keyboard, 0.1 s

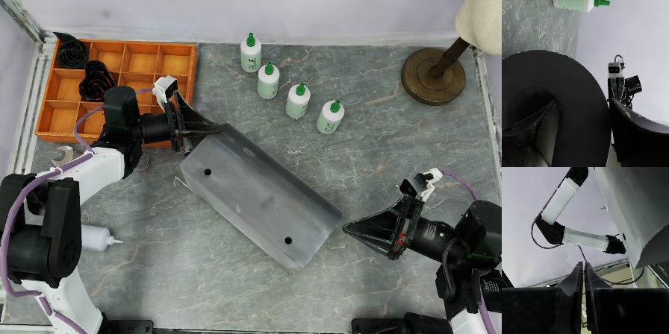R 174 643 90, -88 17 44, 4 96 -29, 0. L -82 744 299, 95 18 25, 15 -98 14, 53. Camera 866, 0 96 29, 100 0 0

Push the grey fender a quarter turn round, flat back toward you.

L> a1 s1 x37
